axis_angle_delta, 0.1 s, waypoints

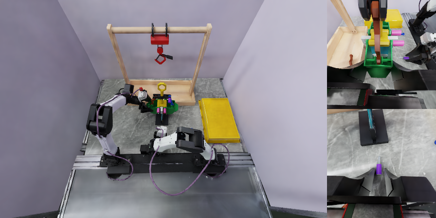R 165 12 20, 86 -18 -48, -20 -98 0, 33. L 342 76 160, -6 -97 -23, -100 6 0, 70. Camera -184 0 968, 53 -1 -85, -1 -100 0

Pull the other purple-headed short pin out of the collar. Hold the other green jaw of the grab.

right position: 0.1 -1.4 2.6; rotation: -0.97 -0.05 0.23 7.5; gripper: 3.4
left position: 0.1 0.1 0.0; rotation: 0.97 0.18 0.19 0.9; gripper: 2.8
